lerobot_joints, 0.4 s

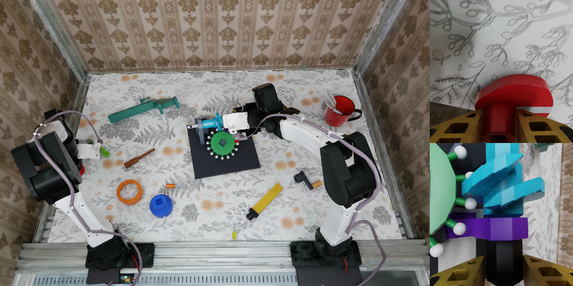R joints 23 104 70 -12 -18 -78, 415 -55 121, 46 56 -69, 77 14 63, 27. L joints 26 109 70 -44 -13 102, 300 513 26, -1 25 -97, -95 -29 -6, 22. Camera -161 0 965, 50 2 -87, 0 -100 -2
{"right_j1.pos": 22.8, "right_j2.pos": 104.1, "right_j3.pos": 69.9, "right_j4.pos": -11.7, "right_j5.pos": -18.1, "right_j6.pos": -78.2, "right_grip.pos": 29, "left_j1.pos": 25.7, "left_j2.pos": 109.5, "left_j3.pos": 70.1, "left_j4.pos": -43.6, "left_j5.pos": -13.1, "left_j6.pos": 102.3, "left_grip.pos": 24}

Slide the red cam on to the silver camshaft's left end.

{"right_j1.pos": 22.8, "right_j2.pos": 104.1, "right_j3.pos": 69.9, "right_j4.pos": -11.7, "right_j5.pos": -18.1, "right_j6.pos": -78.2, "right_grip.pos": 27, "left_j1.pos": 24.6, "left_j2.pos": 101.3, "left_j3.pos": 72.9, "left_j4.pos": -53.0, "left_j5.pos": -4.3, "left_j6.pos": 101.1, "left_grip.pos": 0}
